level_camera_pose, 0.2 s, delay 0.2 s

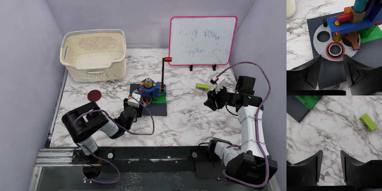R 332 764 406, -48 67 56, 76 0 65, 41. L -33 889 446, 28 29 91, 96 -1 -29, 51. Camera 940, 1 87 49, 100 -1 0
R583691351452567556576500565041 L492722362528529591596499471051

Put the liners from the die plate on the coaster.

R583691351452567556576500565042 L494721366530528591595499469051
